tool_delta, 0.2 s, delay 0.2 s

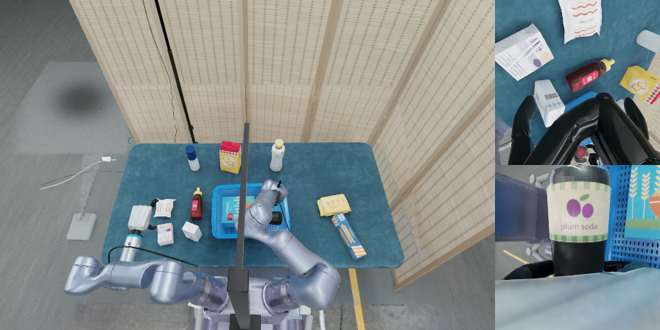R 65 1173 514, -24 74 -63, -9 63 77, 54, tips -14 89 124, -26 133 142, -29 79 91, -40 82 72, -55 80 61. L -411 1146 514, 45 79 42, 7 -50 86, 102, tips 21 69 138, 32 158 137, 32 78 86, 43 81 68, 57 78 58. Camera 1325, -1 83 56, 100 1 0

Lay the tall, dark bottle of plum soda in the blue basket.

R495516542494485505449t500500500i500500500
